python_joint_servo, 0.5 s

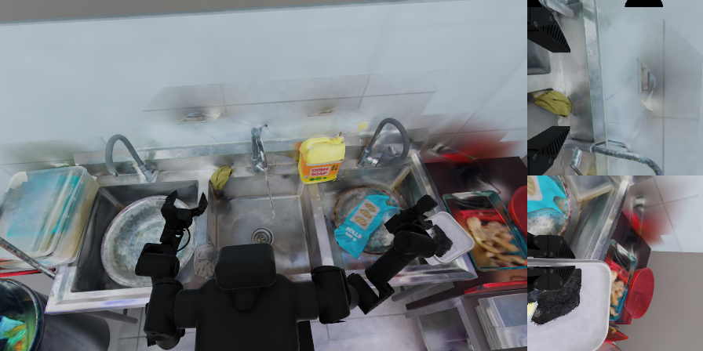R joints -9 -26 -63 -117 -69 86 -70, 290 -740 165, 24 -75 -62, -92 -37 9, 10. L joints 7 13 15 -156 25 68 -1, 481 226 230, 96 -16 -25, -16 -99 -1, 108. Camera -118 -50 1254, 53 -3 -84, -8 -100 -2
right.servo_j([-0.156, -0.458, -1.098, -2.035, -1.208, 1.498, -1.220])
right.gripper.move(0.010)
left.servo_j([0.123, 0.228, 0.260, -2.724, 0.429, 1.185, -0.022])
left.gripper.move(0.108)

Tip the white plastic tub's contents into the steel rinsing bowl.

right.servo_j([-0.007, -0.319, -0.989, -2.317, -1.626, 1.563, -1.427])
right.gripper.move(0.000)
left.servo_j([0.126, 0.271, 0.277, -2.712, 0.545, 1.163, 0.054])
left.gripper.move(0.067)
